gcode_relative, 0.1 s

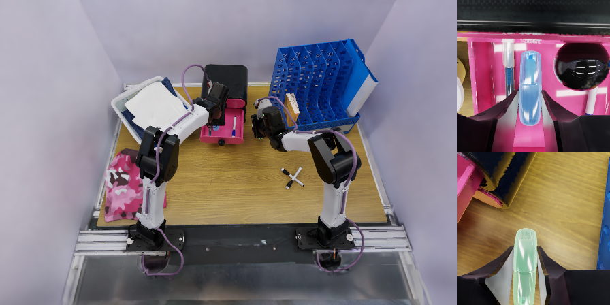R 468 -86 52, 78 31 -54, 37 -93 0, 26. L 465 89 97, 59 -4 -81, -4 -100 3, 26. Camera -170 42 962, 49 0 -87, -1 -100 0

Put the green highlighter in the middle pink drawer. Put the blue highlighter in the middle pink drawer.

T1 G91 G1 X0.0 Y0.0 Z0.0 A0.0 B0.0 C0.0 S14.7
T2 G91 G1 X-2.7 Y1.4 Z-5.0 A0.2 B-1.0 C0.0 S14.7
